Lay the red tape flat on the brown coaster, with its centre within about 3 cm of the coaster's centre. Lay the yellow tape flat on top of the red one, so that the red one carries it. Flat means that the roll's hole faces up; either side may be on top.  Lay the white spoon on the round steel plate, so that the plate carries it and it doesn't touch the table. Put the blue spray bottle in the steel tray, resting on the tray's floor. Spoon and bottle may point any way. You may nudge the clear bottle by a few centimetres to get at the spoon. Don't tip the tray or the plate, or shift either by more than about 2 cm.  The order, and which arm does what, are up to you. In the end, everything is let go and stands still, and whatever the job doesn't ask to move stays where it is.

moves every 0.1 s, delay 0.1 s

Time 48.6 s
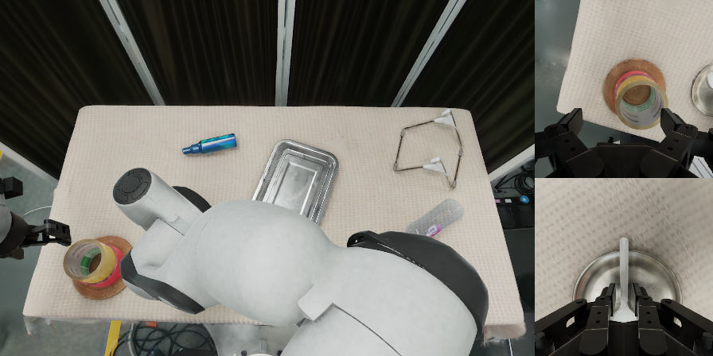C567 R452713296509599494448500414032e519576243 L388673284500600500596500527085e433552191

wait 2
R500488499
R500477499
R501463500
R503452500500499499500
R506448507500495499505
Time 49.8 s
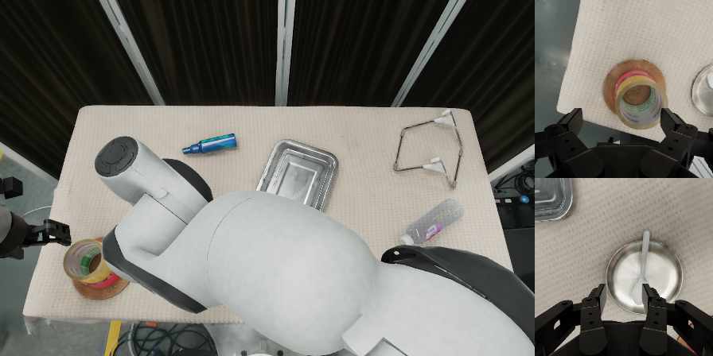C567 R454693308508600500459503409042e525571239 L388673284500600500596500527085e433552191

R512495541499484501509
R510500543499484500500
R508503544499484500509
R507504545499484500500
R507504546499484501508
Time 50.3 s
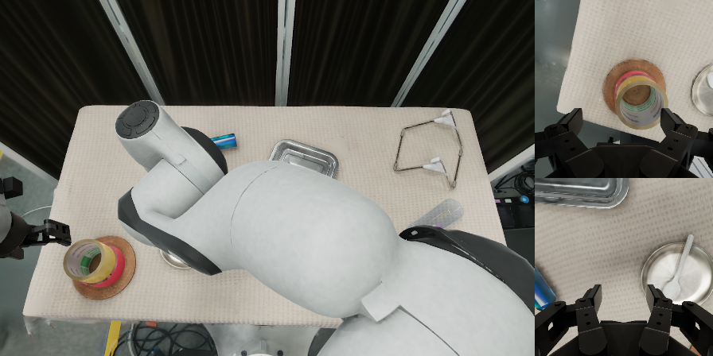C567 R458691324505600504475505403055e527573245 L388673284500600500596500527085e433552191

R508503547499484501500
R508503547499484501508
R508502547499484501505
R507502547499483501508
R507502547499483501500
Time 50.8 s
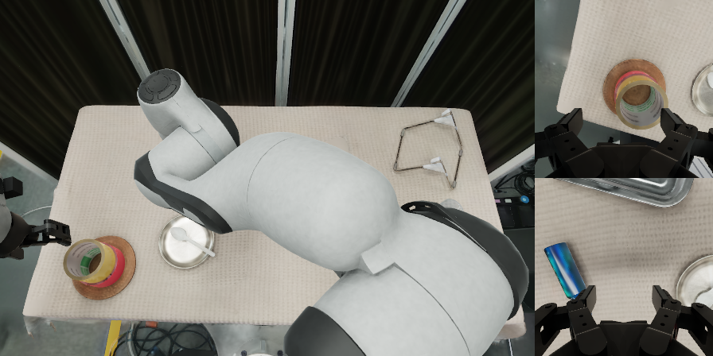C567 R462692341503600506492506401064e528580252 L388673284500600500596500527085e433552191

R506503547499483501500
R505504547499484501500
R504509546499484502500
R503513543498484502500
R501512531498487502500
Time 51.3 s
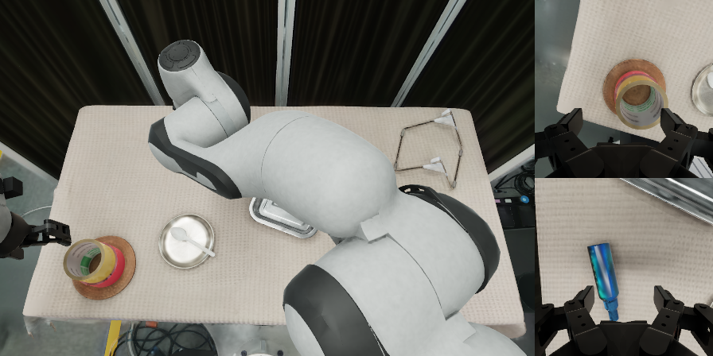C567 R466693357500600508508508401068e529588259 L388673284500600500596500527085e433552191

R499517523498489502500
R498518516498490502500
R497518512498491501500
R497516510498491501500
R497510508499493501500
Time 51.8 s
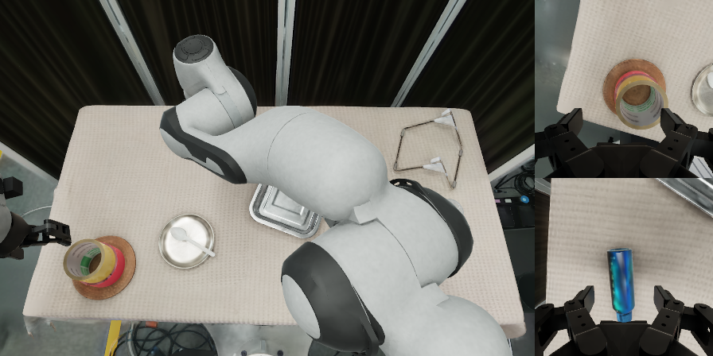C567 R467699365498600507518508402068e529596265 L388673284500600500596500527085e433552191

R497508505499494501500
R497507503499495501500
R497507502499496501500
R497508501499496502500
R497508502499496502500
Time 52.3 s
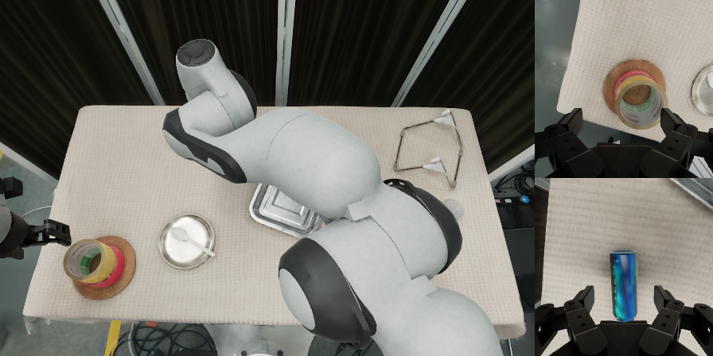C567 R467703366498600507520507402068e529600266 L388673284500600500596500527085e433552191

R497509502499496502500
R497506502499496502500
R497503503500496502500
R496501503500496502500
R496499503500497502500
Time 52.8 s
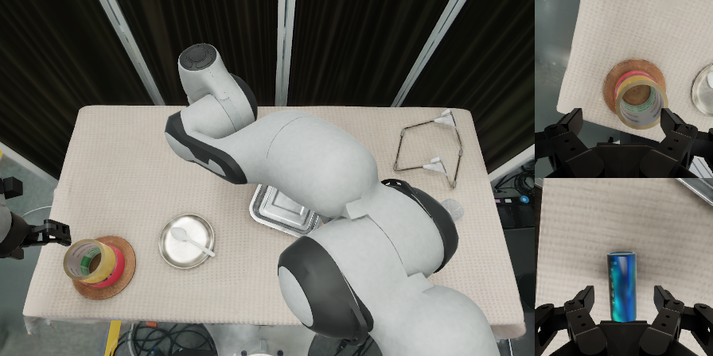C567 R467706366498600506521507402068e528601267 L388673284500600500596500527085e433552191

R497499502500497501500
R497499502500497501500
R497500502500497501500
R498500501
hold
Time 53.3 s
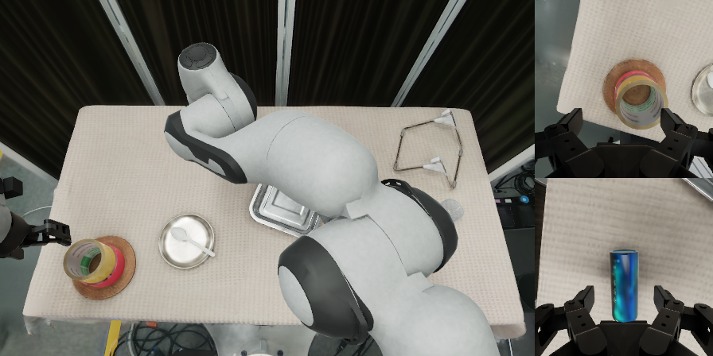C567 R467706366497600507523507403068e528602267 L388673284500600500596500527085e433552191

hold
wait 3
R503508501
R506515503
R506524503
R506529504
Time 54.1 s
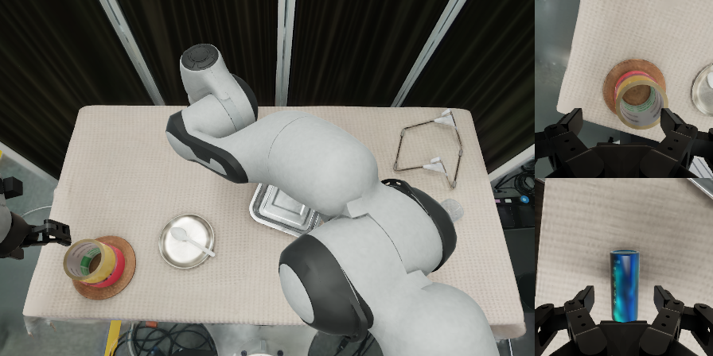C567 R467708366497600506524507403068e529603268 L388673284500600500596500527085e433552191

R504526503
R502521503
R501511503
R501504504
R501499504
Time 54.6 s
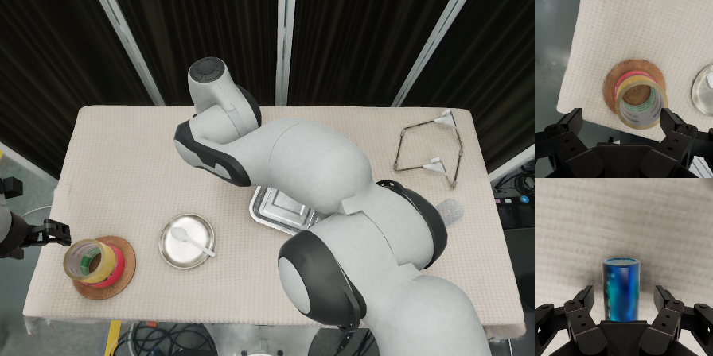C567 R468717366496600505524506403068e529608270 L388673284500600500596500527085e433552191

R501498503
R501498502
R502499501
R502500501500500499460
R501500500500500499460
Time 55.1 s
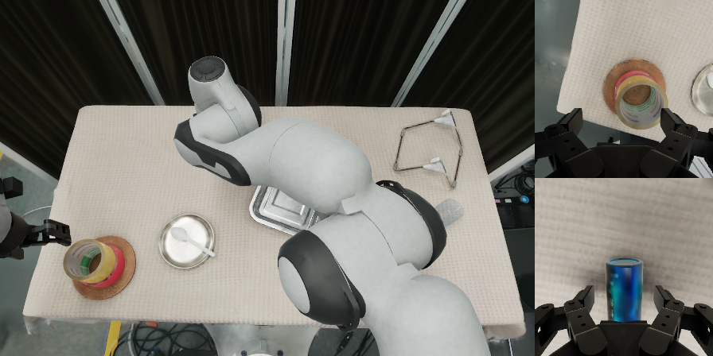C567 R468716367496600506523507403067e529608270 L388673284500600500596500527085e433552191

R501500500500500499460
R500500499500500500460
R500500499500500500463
R500500499500500500463
R500500499500500500463
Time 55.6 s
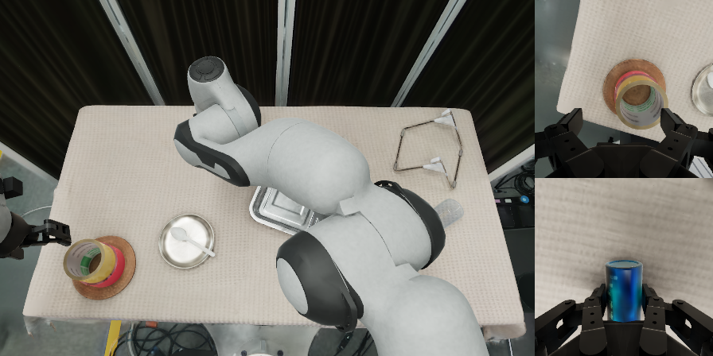C567 R468716367497600507524507403037e528608269 L388673284500600500596500527085e433552191

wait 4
R500490499
R500480499
R500467499
R500455498
R502448497
R502445494
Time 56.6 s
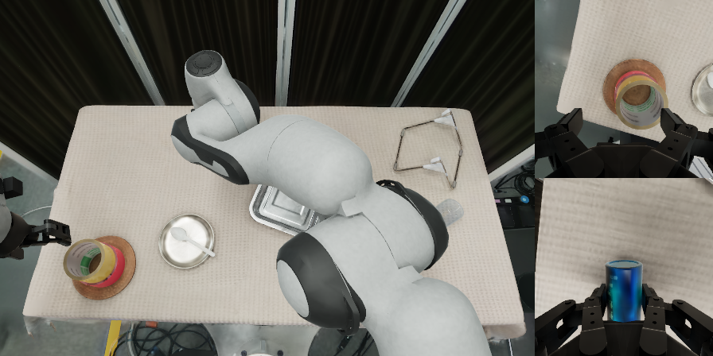C567 R468708369497600509524509403037e528605268 L388673284500600500596500527085e433552191

R502451492
R501458490497500501490
R500473489496500502490
R500484488496500502490
R500493489496500502490
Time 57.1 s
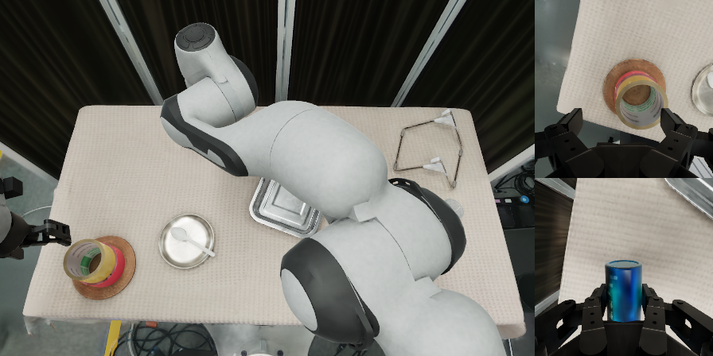C567 R468696370499600510524510403037e529599266 L388673284500600500596500527085e433552191

R500496489496500502490
R500496489496500502490
R499495490497500502490
R500494492497500502490
R501494494
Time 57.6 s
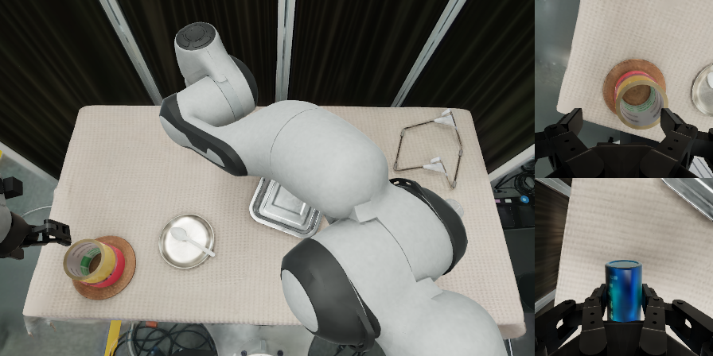C567 R468696368498600508524508403037e529598266 L388673284500600500596500527085e433552191

R502495496
R502497499
hold
hold
R499502500
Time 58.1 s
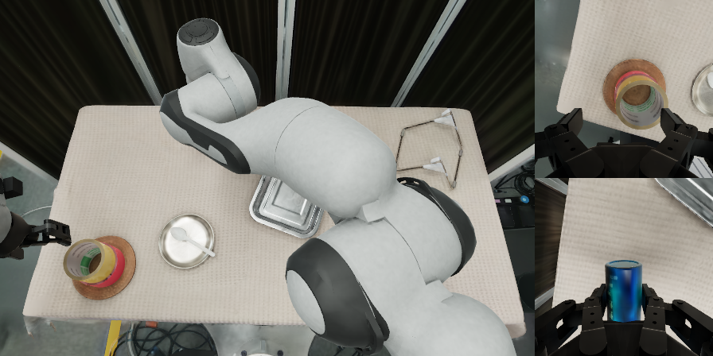C567 R469694367497600506524506403037e530596265 L388673284500600500596500527085e433552191

R499502500
hold
R499500502
R499500502
R499500502
R499500502
R499500502
R509500498501497500490
R518500494501493500490
R531500488501488500490
